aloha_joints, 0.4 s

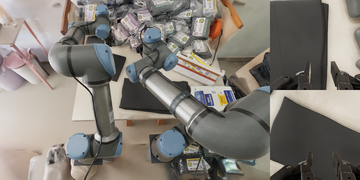R joints -60 -81 -121 -68 90 9, 410 -134 190, 0 0 -100, 35 -94 0, 35. L joints -87 -127 -77 -67 90 -69, 717 124 98, 0 0 -100, 94 -33 0, 36. Camera -95 -39 964, 46 -2 -89, -3 -100 1
[-1.520, -2.208, -1.348, -1.162, 1.575, -1.198, 0.41, -1.048, -1.415, -2.104, -1.188, 1.576, 0.160, 0.41]

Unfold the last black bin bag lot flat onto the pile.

[-1.518, -2.222, -1.351, -1.146, 1.575, -1.196, 0.40, -1.048, -1.416, -2.106, -1.187, 1.576, 0.161, 0.40]
